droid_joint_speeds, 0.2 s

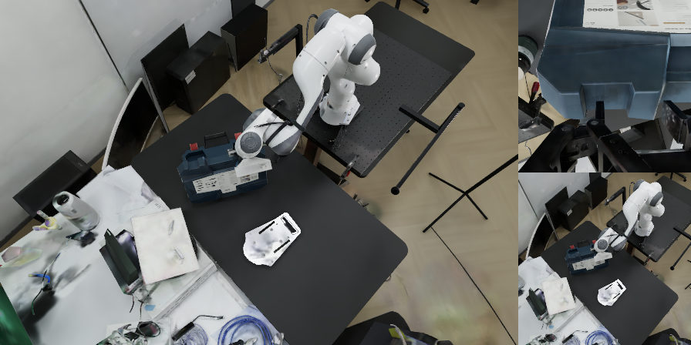R joints 16 18 -18 -106 -19 109 127, 555 -98 332, -25 -38 -89, 85 -53 -1, 54. Camera 1028 431 1520, -33 -31 -89, -68 73 0

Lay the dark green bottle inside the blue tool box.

[-0.02, -0.19, -0.05, 0.06, 0.02, -0.20, -0.23, 0.32]
